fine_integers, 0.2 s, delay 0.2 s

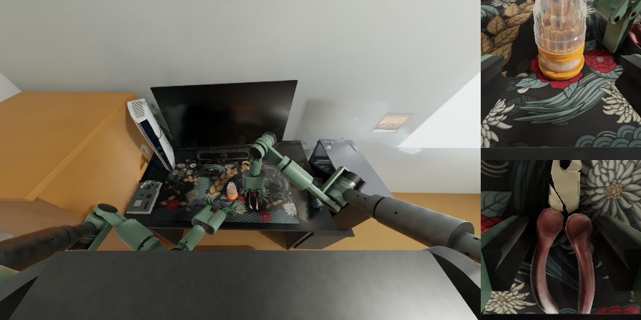R 479 -55 17, 1 0 -100, 1 -100 0, 47. L 429 72 62, 78 -36 -51, -42 -91 0, 73. Base. Head 0 49. Camera 106 -1 740, 64 1 -76, 0 -100 -1
47852,-5511,1704,31412,100,179,4724,42931,7223,6161,24965,-5434,14286,7340,0,0,0,-5,8495

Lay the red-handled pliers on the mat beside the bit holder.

47872,-5673,2158,31375,71,162,5212,42928,7225,6154,24983,-5429,14261,7540,0,0,1,-1,8476
